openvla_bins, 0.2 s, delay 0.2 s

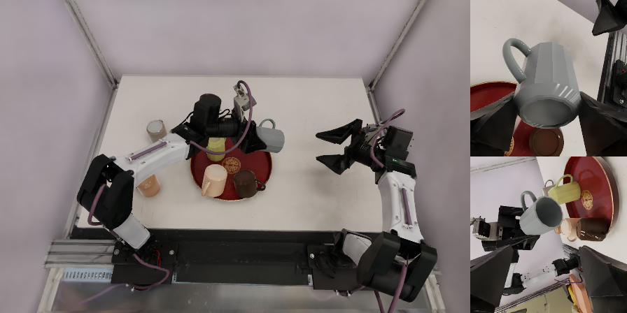R 257 -30 835, -67 -38 63, 20 73 65, 87. L 72 -58 867, 92 -4 38, 33 59 -74, 72. Camera 939, 0 -50 -86

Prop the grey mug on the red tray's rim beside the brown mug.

127 129 128 128 128 128 255 129 132 142 131 111 149 145
